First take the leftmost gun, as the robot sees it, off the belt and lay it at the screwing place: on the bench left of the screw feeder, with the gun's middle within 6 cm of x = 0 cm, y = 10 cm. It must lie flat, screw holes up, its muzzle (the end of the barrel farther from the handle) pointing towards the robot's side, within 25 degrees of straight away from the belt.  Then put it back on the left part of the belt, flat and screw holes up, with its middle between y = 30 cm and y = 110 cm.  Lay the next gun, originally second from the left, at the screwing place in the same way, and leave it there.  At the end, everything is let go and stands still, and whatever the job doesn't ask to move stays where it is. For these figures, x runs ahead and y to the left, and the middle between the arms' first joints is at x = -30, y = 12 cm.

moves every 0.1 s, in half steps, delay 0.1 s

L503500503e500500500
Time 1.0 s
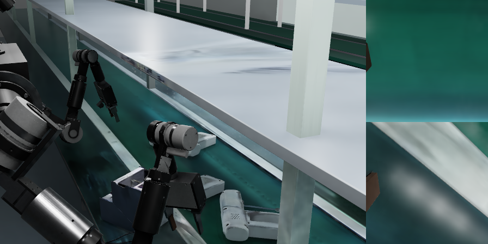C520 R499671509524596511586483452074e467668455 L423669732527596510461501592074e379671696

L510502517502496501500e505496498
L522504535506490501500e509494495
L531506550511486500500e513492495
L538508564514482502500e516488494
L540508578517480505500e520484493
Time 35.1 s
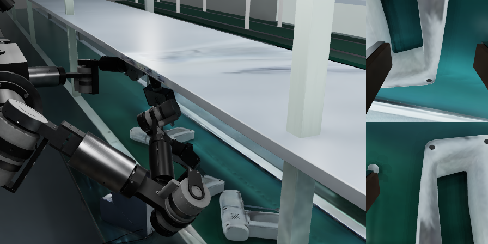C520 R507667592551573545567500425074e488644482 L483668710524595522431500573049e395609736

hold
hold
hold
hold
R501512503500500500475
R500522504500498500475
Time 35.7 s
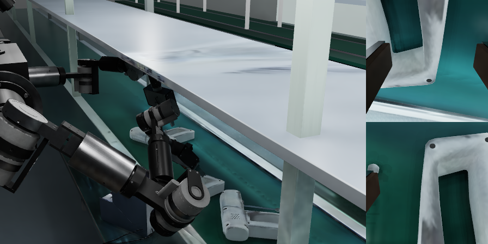C520 R507668592551573545566500425060e487645482 L483668710524595522431500573049e395609736

R498528504500498500490
R501524503
R499524502e502498494
R500526500e503496493
R501528498
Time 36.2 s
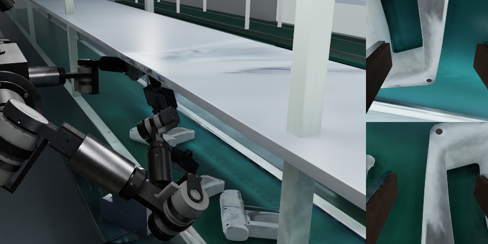C520 R507675593551573546567500426050e486647481 L483668710524595522431500573049e395609736

R500528500
R500528500
R498526499
R498514499
R500504500499500502460e507490499
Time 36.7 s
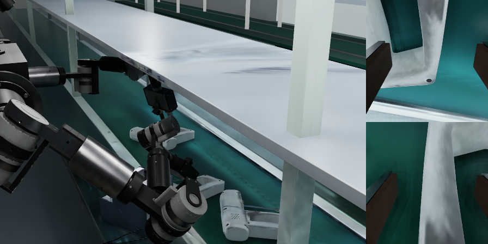C520 R507681593551573545567500426050e485649479 L483668710524595522431500573049e395609736

R500500500500500500460e507488499
R501498498500500500470
R500500500500500500479
R502500501500500500479
R500500500500500500479
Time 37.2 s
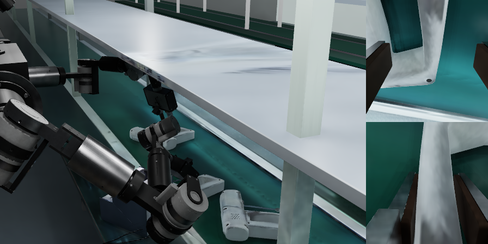C520 R507681593550574545567500426021e486647479 L483668710524595522431500573049e395609736

R498488499
R497476501
R498470504
R498470504
R498472504
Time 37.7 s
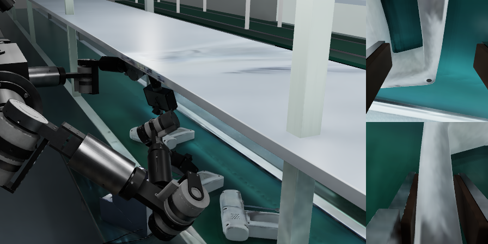C520 R507676593550574545567500426021e487645480 L483668710524595522431500573049e395609736

R498472504e517470507
R497470503e518468508
R500480500
R502494501
hold
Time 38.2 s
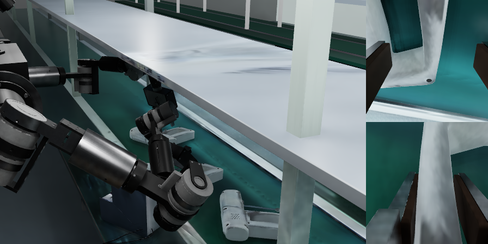C520 R506670593550573545567500426021e490640483 L483668710524595522431500573049e395609736

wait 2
R469500522500486500490e502496510
R387502571497452501490e504486532
R290502608497416501490e506474557
R225500602498396499490e508464569
R213500564501396498490e505460570
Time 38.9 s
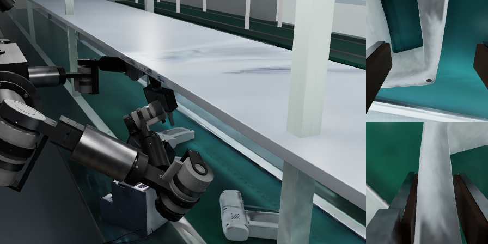C520 R465671612518574564596499473021e491636491 L483668710524595522431500573049e395609736

R254500525502414501490e503462558
R348500500502446501490e501474538
R444500498500480500490e501490513
R492500499
hold
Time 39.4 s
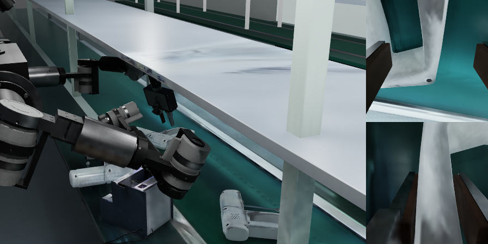C520 R431671615489574567599500516021e491630500 L483668710524595522431500573049e395609736

hold
hold
R500512500
R500524500
R500530500
R500530500
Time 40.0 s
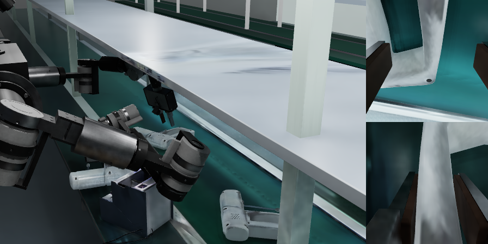C520 R431675615489574567599500516021e491632500 L483668710524595522431500573049e395609736

R500524500
R500520500e503496497
R500520500e503492497
R501510498500500500529
R501502498500500500529
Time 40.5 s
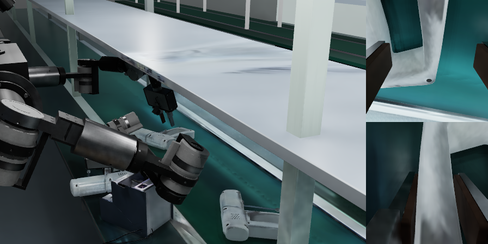C520 R431680615489574567599500516031e491633499 L483668710524595522431500573049e395609736

R500500500500500500518
hold
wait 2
R500488500
R500476500
R500472500
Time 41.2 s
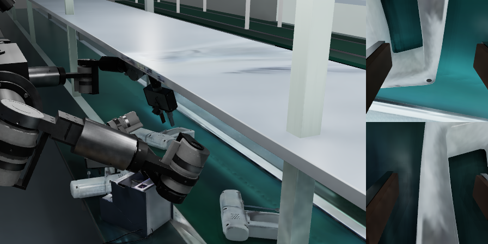C520 R431677615489574567599500516049e491631499 L483668710524595522431500573049e395609736

R500472500
R500472500
R500472500e512464507
R499472502e512460507
R502472501
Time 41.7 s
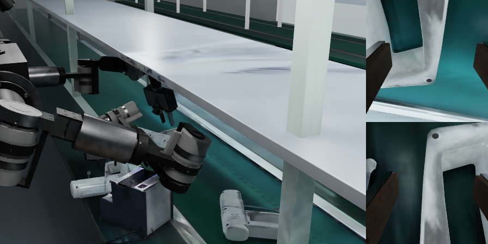C520 R431670615489574567599500516049e493626501 L483668710524595522431500573049e395609736

R500480500
R500492500
hold
hold
hold
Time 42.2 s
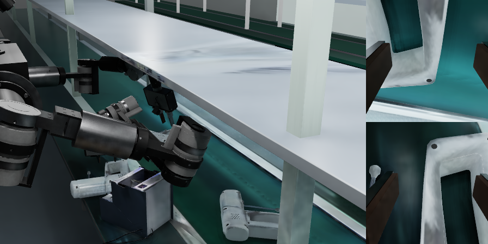C520 R431667615489574567599500516049e494623502 L483668710524595522431500573049e395609736

hold
hold
hold
hold
hold
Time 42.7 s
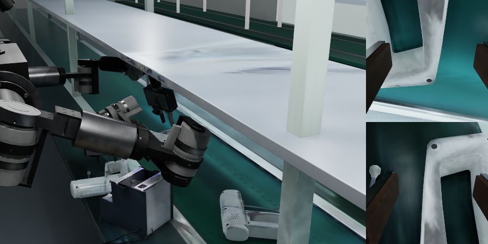C520 R431667615489574567599500516049e494623502 L483668710524595522431500573049e395609736

hold
hold
hold
hold
hold
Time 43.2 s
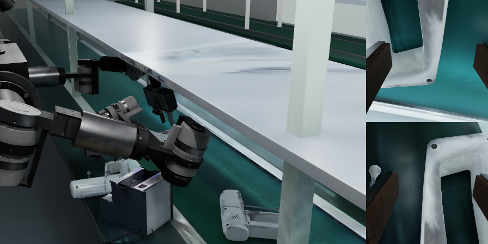C520 R431667615489574567599500516049e494623502 L483668710524595522431500573049e395609736

done
